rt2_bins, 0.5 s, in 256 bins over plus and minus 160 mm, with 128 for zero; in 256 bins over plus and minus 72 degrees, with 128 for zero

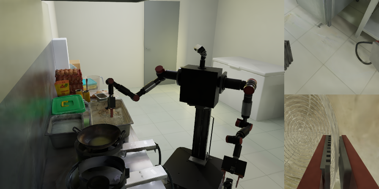R 515 -584 117, 29 22 -93, -59 -73 -35, 6. L 553 391 -92, 75 1 -66, 2 -100 0, 70. Base. Head -56 41. Camera 1764 487 901, -80 -49 -34, -53 85 0

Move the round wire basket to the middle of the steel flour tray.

0 97 71 129 128 128 128 255 128 128 128 128 128 128 0 128 128 128 128 128
